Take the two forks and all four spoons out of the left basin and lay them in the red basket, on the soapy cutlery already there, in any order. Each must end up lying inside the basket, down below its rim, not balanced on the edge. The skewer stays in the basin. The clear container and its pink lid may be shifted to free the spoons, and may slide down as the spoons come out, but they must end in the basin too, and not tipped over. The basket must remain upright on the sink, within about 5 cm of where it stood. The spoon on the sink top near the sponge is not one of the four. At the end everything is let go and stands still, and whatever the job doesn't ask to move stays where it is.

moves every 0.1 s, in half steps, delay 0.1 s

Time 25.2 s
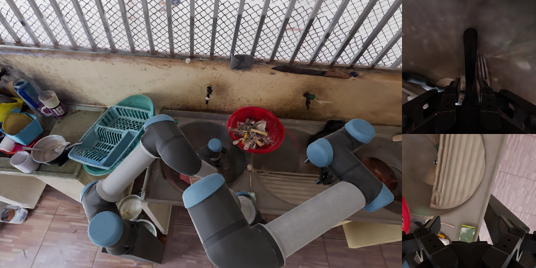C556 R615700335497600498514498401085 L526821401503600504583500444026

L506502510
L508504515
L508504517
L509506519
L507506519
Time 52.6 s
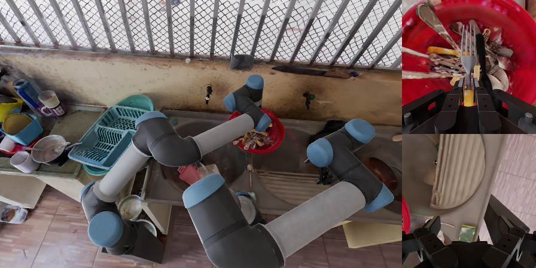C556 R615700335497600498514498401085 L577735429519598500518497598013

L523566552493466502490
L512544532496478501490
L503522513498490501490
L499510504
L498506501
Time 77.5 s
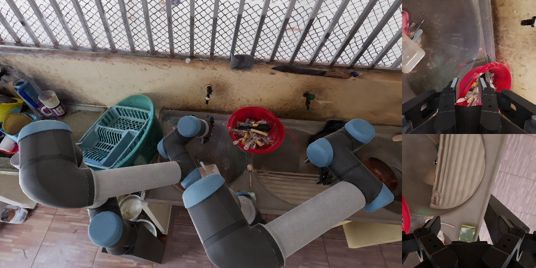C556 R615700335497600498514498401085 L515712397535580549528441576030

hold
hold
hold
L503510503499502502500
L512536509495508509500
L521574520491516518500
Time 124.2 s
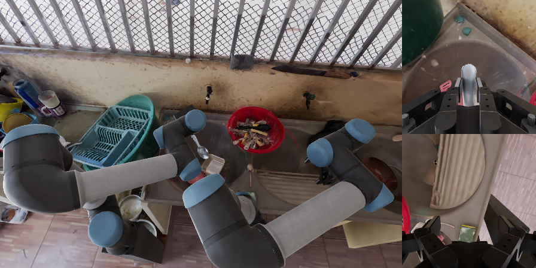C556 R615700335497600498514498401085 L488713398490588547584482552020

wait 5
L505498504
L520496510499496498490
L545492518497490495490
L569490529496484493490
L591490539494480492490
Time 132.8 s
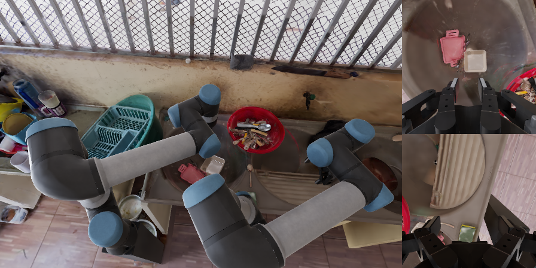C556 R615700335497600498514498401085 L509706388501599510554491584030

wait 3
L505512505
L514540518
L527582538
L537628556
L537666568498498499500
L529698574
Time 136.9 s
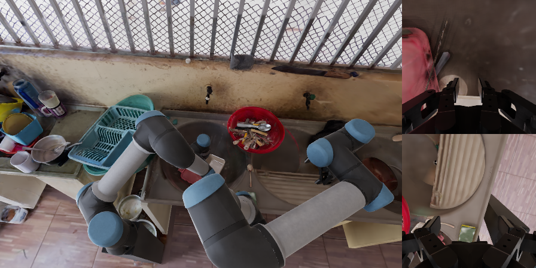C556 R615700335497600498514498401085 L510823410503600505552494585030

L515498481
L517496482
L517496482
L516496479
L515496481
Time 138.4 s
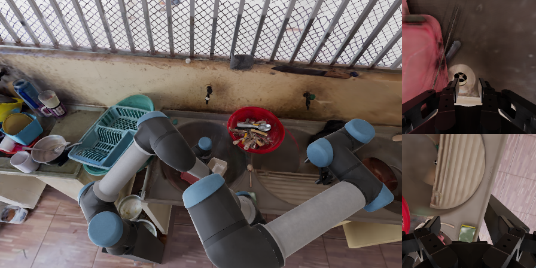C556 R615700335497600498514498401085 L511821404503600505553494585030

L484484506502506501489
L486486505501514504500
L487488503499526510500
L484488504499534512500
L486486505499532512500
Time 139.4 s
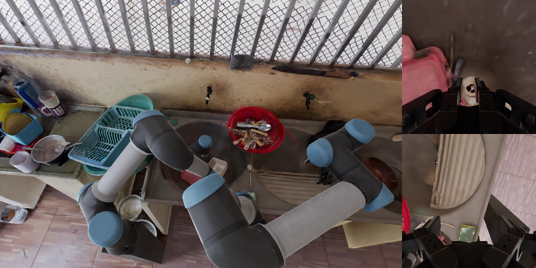C556 R615700335497600498514498401085 L504818405492600504577503564019

L495488503501518504500
L497488503501518504500
L497490503501514504500
L498492501498514506500
L498490501499512504500
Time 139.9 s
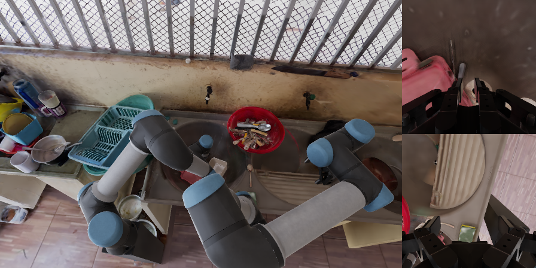C556 R615700335497600498514498401085 L502818406488599505584507554019

L499490502501512504500
L499490502501510502500
L499492502501510502500
L499490502499510502500
L499492502501508502500
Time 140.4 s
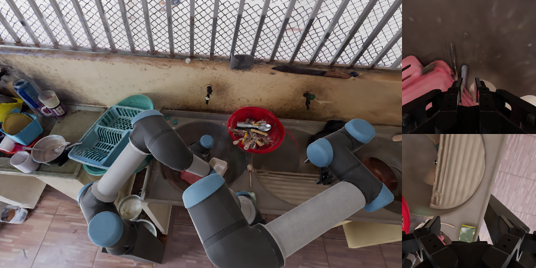C556 R615700335497600498514498401085 L501817406486599506588510547019

L499492502499508502500
L499492502501508502500
L498490501499510502500
L498490501501510502500
L498492501499510502500
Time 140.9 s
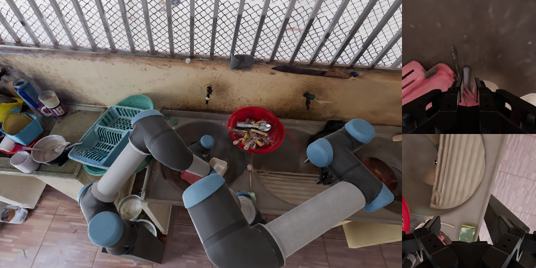C556 R615700335497600498514498401085 L500816406484599506591512541019

L498492501501508504500
L498492499501508504500
L502492501
L504494501
L504494501
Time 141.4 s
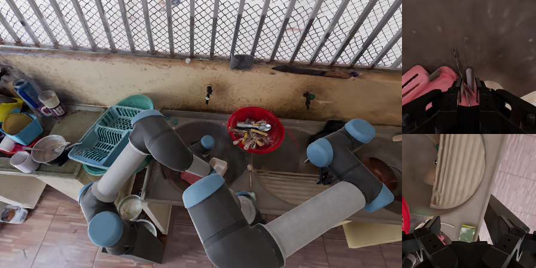C556 R615700335497600498514498401085 L499816406482598507592515536019

L504494501
L504494501
L502496501
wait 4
L500508508504500501500
L498516514510500501500
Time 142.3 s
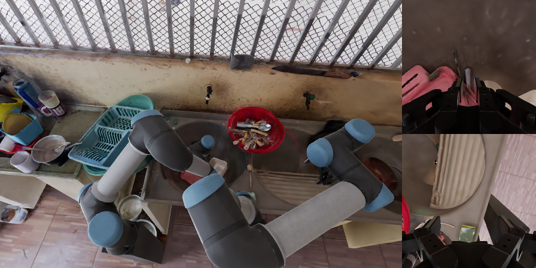C556 R615700335497600498514498401085 L500815406482598508592514536019

L497524520514500502500
L497524518514500502500
L497526518512500503500
L497526518514500502500
L495528517514502502500
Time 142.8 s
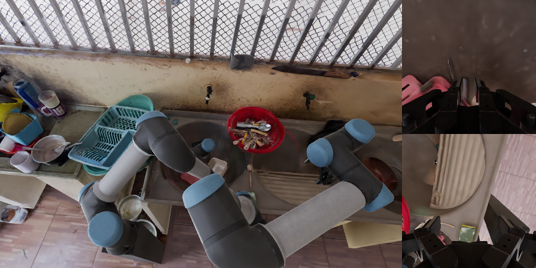C556 R615700335497600498514498401085 L499820411481596519592511537019

L495528517514502502500
L494530513508500502500
L493530511
L495526505
L495520505
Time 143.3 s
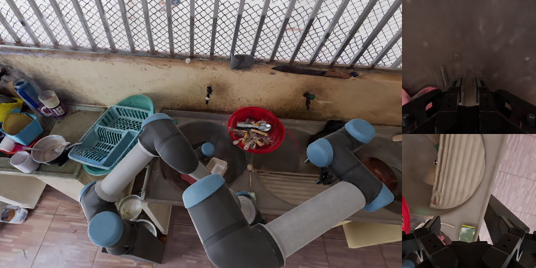C556 R615700335497600498514498401085 L499825414480595525592509537019

L492512500
L490508499
L483504495497500503500
L477502494
L477502494497498503500
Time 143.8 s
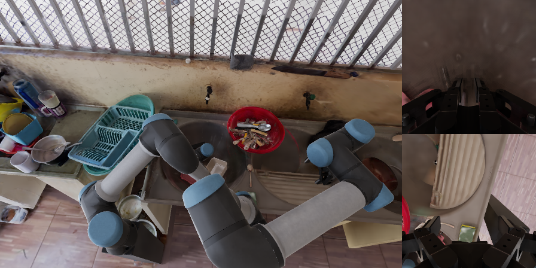C556 R615700335497600498514498401085 L496826413479595524592511537019

L483502495497498503500
L489504495
L494506492496500501500
L501508488492498498500
L504510485491498495500
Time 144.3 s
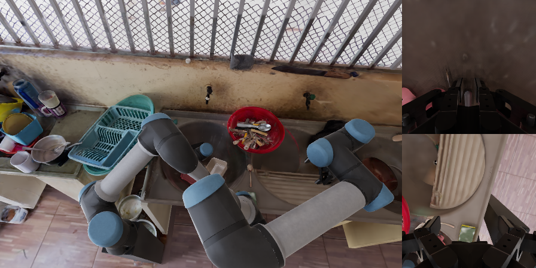C556 R615700335497600498514498401085 L496826412479595522592512537019

L502510486492498498500
L502508486492500498500
L500508485492500500500
L500510484490500497500
L499508489494498498500
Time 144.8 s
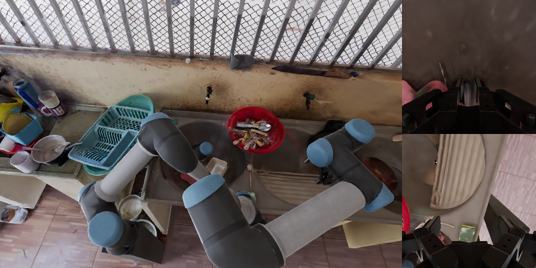C556 R615700335497600498514498401085 L497827409481597517592512537019

L501506490494498498500
L499506489
L501506488494500500500
L501506490494500500500
L501506490494500500500
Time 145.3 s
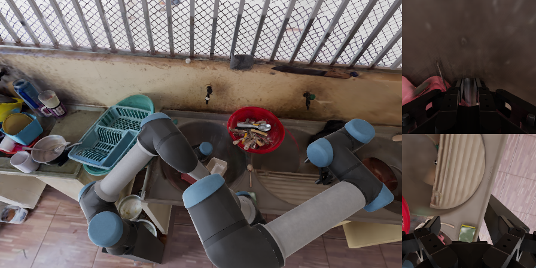C556 R615700335497600498514498401085 L498828407481597513592513537019

L500504492
L500504492496498499500
L500504492
L500504492
L500504494496500501500
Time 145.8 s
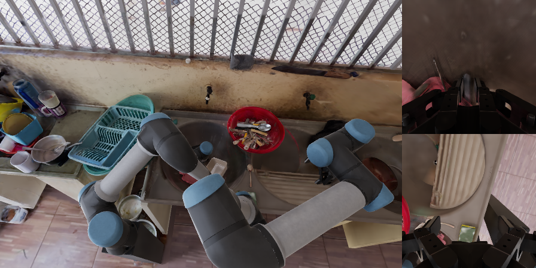C556 R615700335497600498514498401085 L498828406482598511592513537019

L500504494
L500504494
L500504494
L500504494496500499500
L500506492
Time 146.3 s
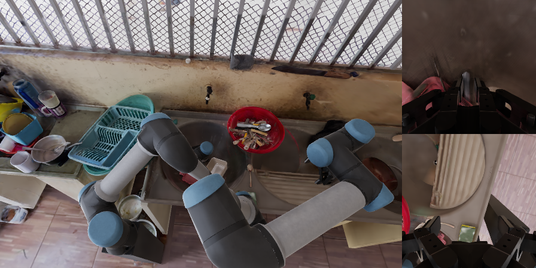C556 R615700335497600498514498401085 L498828405482598509592514537019

L500506492
L500504494
L500504494498498501500
L499504496
L499504496
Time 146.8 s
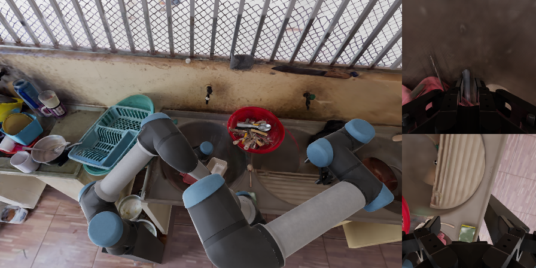C556 R615700335497600498514498401085 L499828404482598507592514537019

L499504498
L499504498
L499504498
L499504498
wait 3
L496504499
L494504498
L495504496
L495504496500500500481
L494504498498500499481
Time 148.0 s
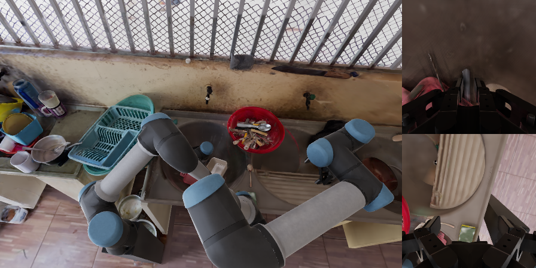C556 R615700335497600498514498401085 L499829404483598507592514537018

L494504498498500499482
L496500499499500502489
L496500499500500500489
L496500499499500502489
hold
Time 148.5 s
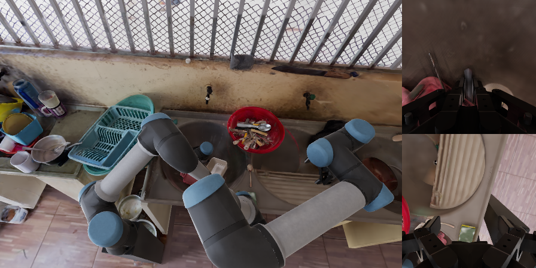C556 R615700335497600498514498401085 L499829403483598507592513537011

hold
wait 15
L496498505502500501490
L497494512506500502490
L492490521511500505490
L491486526515498506490
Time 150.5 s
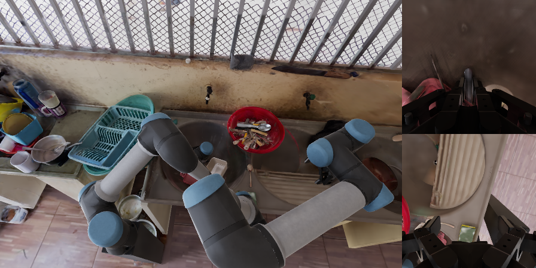C556 R615700335497600498514498401085 L498829405481598509592514537011

L490484530517498507490
L492484531517500505490
L494484531515500504490
L494484531515500504490
L494482531515500504490
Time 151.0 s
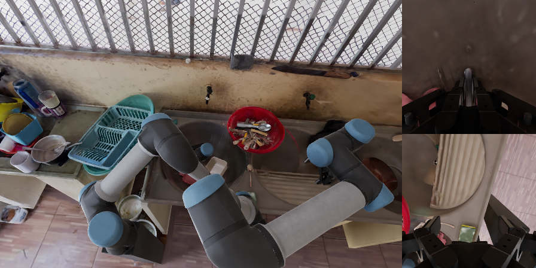C556 R615700335497600498514498401085 L494826411476595520591515540011

L495482532517500505490
L496480530517498505490
L496480530518498503490
L495480528518496503490
L497478528520494503490
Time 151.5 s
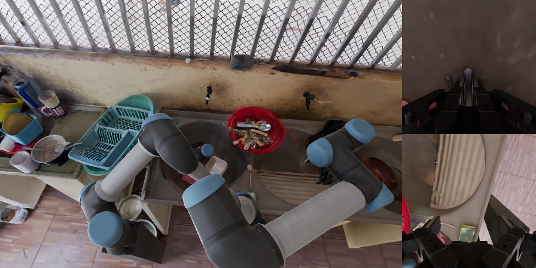C556 R615700335497600498514498401085 L492823417472591532590513542011

L497478528520490503490
L497476528520490503490
L497476526520490503490
L497476526522490504490
L499474527524488504490
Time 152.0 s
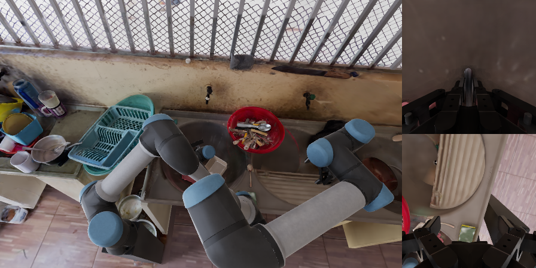C556 R615700335497600498514498401085 L489819423465584542585510551011

L501474527524486502490
L502474523522484502490
L502476523523484500490
L502476521524482496490
L504476522526480495490
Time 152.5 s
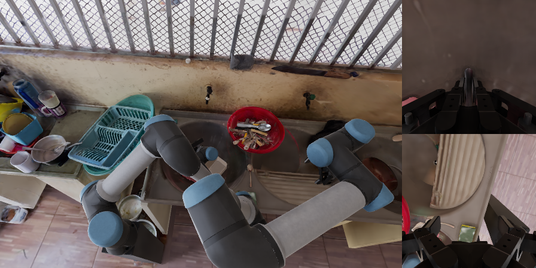C556 R615700335497600498514498401085 L488814428458575551578501562011

L505476520525478492490
L507476521524478494490
L506472514516484494490
L506468510511492497490
L503470503503498488490
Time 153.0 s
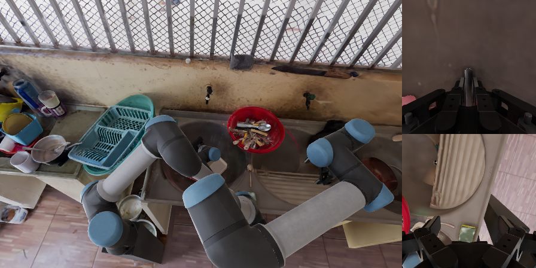C556 R615700335497600498514498401085 L487809431453568555568489572011

L501472502501500482490
L502474501499502475490
L502474501501502475490
L500476500501502473490
L500474500499502473490
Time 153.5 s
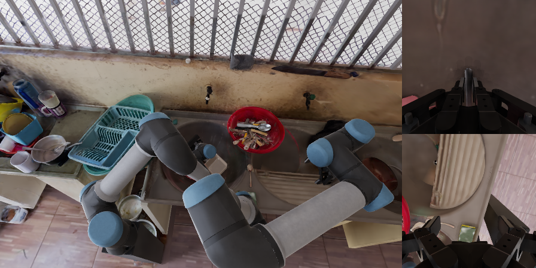C556 R615700335497600498514498401085 L487805430464575555566478572011

L499474502499502473490
L501474502499502473490
L501474502499502473490
L500474500499502473490
L501480502500502484490
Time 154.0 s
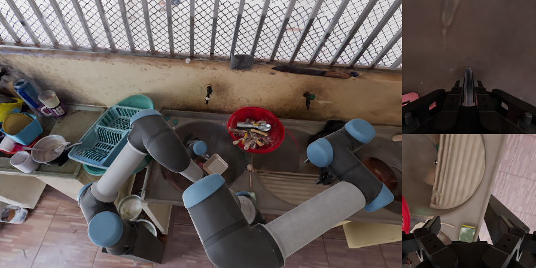C556 R615700335497600498514498401085 L486800430482582554562467571011

L501488502502500492490
L505492505
L503492503
L505492504
L505494504
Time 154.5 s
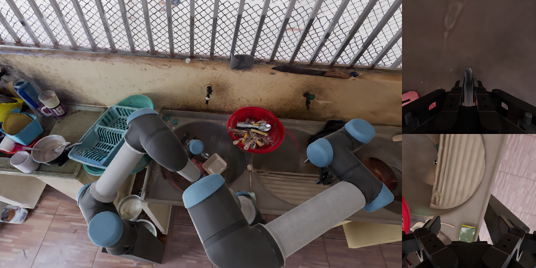C556 R615700335497600498514498401085 L486800430484582554561465571011

L505494504
L504496501
hold
hold
hold
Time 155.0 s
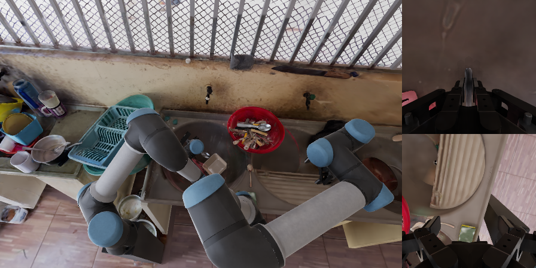C556 R615700335497600498514498401085 L486799430484582555561464571011

hold
L508488500498502499490
L527456499496508499490
L553406494492516498490
L575356485488524497490
L584318473485532494490
L580290458483536493490
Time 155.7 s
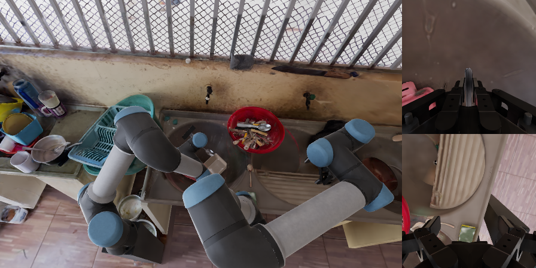C556 R615700335497600498514498401085 L498776428493586551569468565011

L566276439483538493490
L547276426485536494490
L526290418487536494490
L509318422489532493490
L498358433493526496490
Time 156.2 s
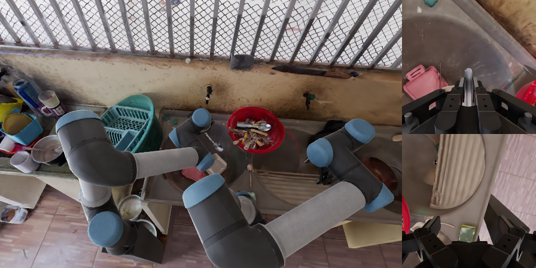C556 R615700335497600498514498401085 L507728412510591540584471546011

L496412455495516496490
L499460479498506499490
L502490494
hold
hold
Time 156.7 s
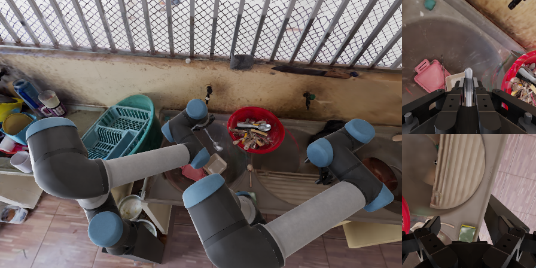C556 R615700335497600498514498401085 L507717406514592537586470541011

hold
L503500503
L516498511498494499490
L535498522496488499490
L556498532494478500490
L571502542492472500490
L584504548492466500490
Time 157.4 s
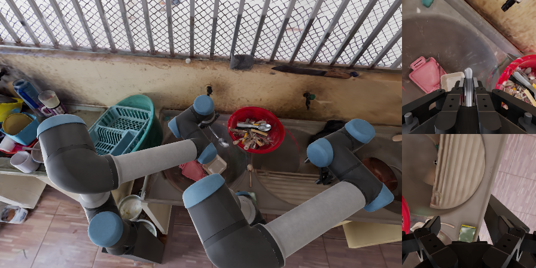C556 R615700335497600498514498401085 L516716411510593536581471552011

L593510554492462500490
L601516555491458502490
L605522557493456502490
L606530554493454502490
L600538552495452505490
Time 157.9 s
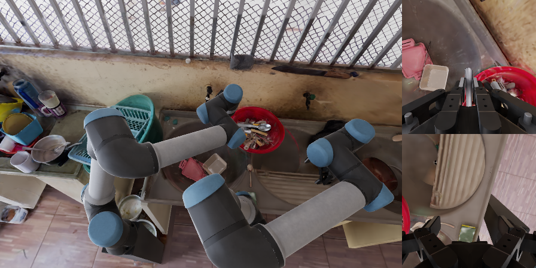C556 R615700335497600498514498401085 L538719424499595532559475577011

L595546547496450505490
L588552543498452506490
L579556536501454504490
L569558529501456504490
L556560522503460505490
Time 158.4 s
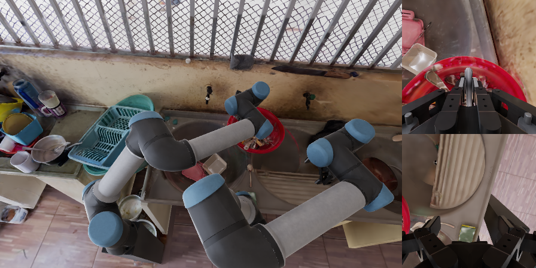C556 R615700335497600498514498401085 L558729433484595527528478594011

L547558517503464505490
L536554512503468505490
L526546509503474503490
L517536505503480503490
L510524503501490502490
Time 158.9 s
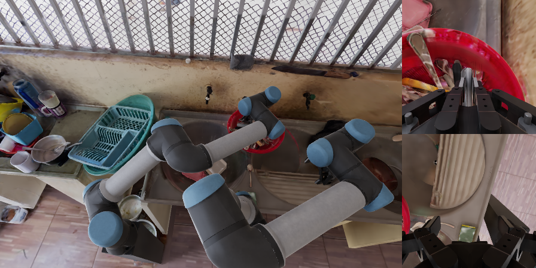C556 R615700335497600498514498401085 L566739436476594525506476597011

L506514502
L502510501
L500508500
L498508499
L498506499
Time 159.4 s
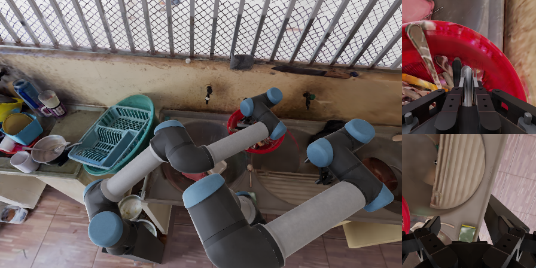C556 R615700335497600498514498401085 L566741436475594524504476597011

L500504500
hold
hold
hold
hold
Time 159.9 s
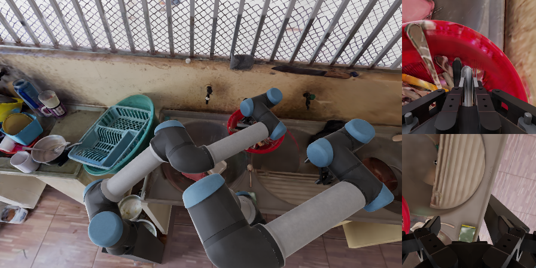C556 R615700335497600498514498401085 L566741436475594524504476597011

hold
L500510500
L500520500
L500528500
L500528500
L500520500
L500518500
L498520499
